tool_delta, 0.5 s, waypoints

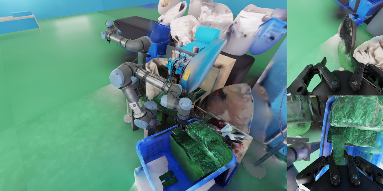R 286 904 645, 9 99 10, 57 3 -82, 38. L -387 673 1797, -6 88 48, 100 3 8, 87. Camera 1151, 0 66 75, 100 0 0

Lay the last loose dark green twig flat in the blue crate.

R381590572495509513462 L500500500500500500501
